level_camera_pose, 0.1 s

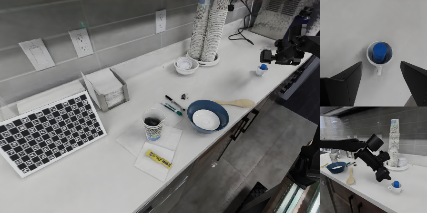R 633 458 787, 9 75 66, 99 0 -13, 53. Camera 575, 1 73 69, 100 -2 0
R658614447509575566599500487053

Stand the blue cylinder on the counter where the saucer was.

R659618450509575566599500487053
